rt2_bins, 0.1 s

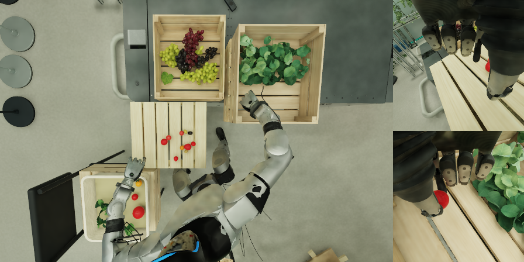R 150 -411 228, -37 -6 -93, 92 7 -38, 24, tips -21 73 140, -22 114 144, -20 81 88, -31 82 80, -48 89 77. L 212 190 260, -6 5 -100, 60 -80 -8, 54, tips 3 59 144, 2 129 144, 11 84 89, 24 88 82, 39 94 78. Camera 252 -172 987, -8 6 -99, -56 -83 0

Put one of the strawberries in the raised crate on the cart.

0 128 129 122 126 128 124 255 128 128 128 128 128 128 128 128 128 128 128 128 128 128 128 128 128 128 128 128 128 86 128 128 128 128 128 128 128 128 128 128 128 128 128 128 128
